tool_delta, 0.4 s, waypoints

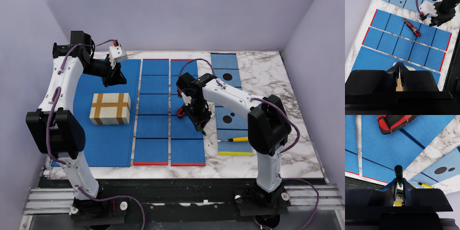R 113 782 389, -1 100 0, 84 1 54, 15. L -190 636 518, 76 59 27, 34 -1 -94, 0. Camera 851, 0 87 49, 100 0 0

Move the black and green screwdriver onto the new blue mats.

R513442501499498529485 L500500500500500500500
